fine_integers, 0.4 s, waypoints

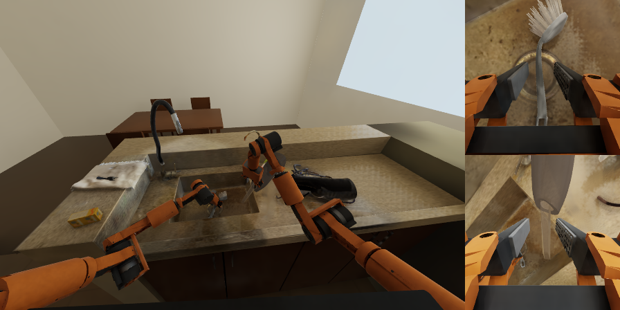R 610 -112 233, 41 -8 -91, -59 -78 -20, 42. L 644 86 32, 39 -17 -91, -39 -92 0, 41. Base. Camera 53 0 792, 83 -2 -56, -3 -100 -1
60956,-11217,23283,-28338,10076,-6572,4247,64354,8580,3184,29251,-6023,6449,4118,0,0,0

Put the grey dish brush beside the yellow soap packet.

60952,-11216,23281,-28319,10073,-6590,4344,64727,8391,1876,29265,-6015,6421,0,0,0,-5
